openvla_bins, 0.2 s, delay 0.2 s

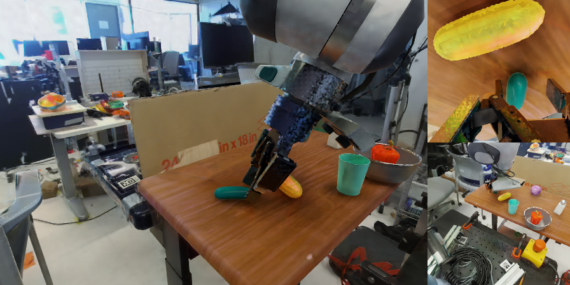R 65 80 434, -42 85 32, -5 33 -94, 55. Camera 253, -1 -94 -35

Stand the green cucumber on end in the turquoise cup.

128 128 128 128 128 128 0
